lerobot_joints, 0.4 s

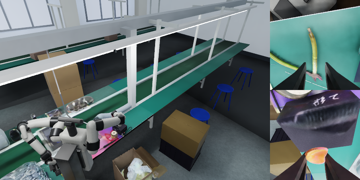R joints -66 32 -82 -73 -34 0 -58, 531 -196 113, 24 -23 -94, 70 72 1, 27. L joints -20 99 -125 -132 -85 36 -20, -56 223 46, 2 -5 -100, -69 72 -5, 29. Camera -748 -570 1439, 83 12 -55, 15 -99 0
{"right_j1.pos": -66.4, "right_j2.pos": 31.6, "right_j3.pos": -82.0, "right_j4.pos": -73.4, "right_j5.pos": -33.9, "right_j6.pos": 0.4, "right_j7.pos": -58.0, "right_grip.pos": 30, "left_j1.pos": -19.6, "left_j2.pos": 99.3, "left_j3.pos": -124.5, "left_j4.pos": -132.1, "left_j5.pos": -84.6, "left_j6.pos": 36.4, "left_j7.pos": -20.5, "left_grip.pos": 33}

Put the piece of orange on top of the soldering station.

{"right_j1.pos": -62.3, "right_j2.pos": 28.3, "right_j3.pos": -79.7, "right_j4.pos": -67.4, "right_j5.pos": -36.5, "right_j6.pos": -1.0, "right_j7.pos": -54.7, "right_grip.pos": 31, "left_j1.pos": -19.6, "left_j2.pos": 99.3, "left_j3.pos": -124.5, "left_j4.pos": -132.1, "left_j5.pos": -84.6, "left_j6.pos": 36.4, "left_j7.pos": -20.5, "left_grip.pos": 34}
